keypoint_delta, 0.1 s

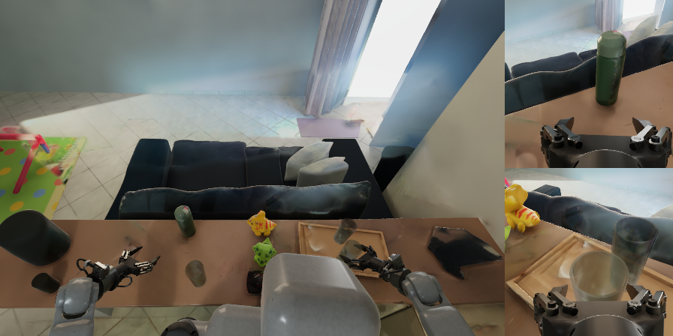R 441 1000 409, -41 64 65, 85 0 53, 89. L -379 941 370, 33 60 73, 91 0 -42, 89. Camera 1104, 2 75 66, 100 -3 0

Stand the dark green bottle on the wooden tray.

R500499499496499497504499502
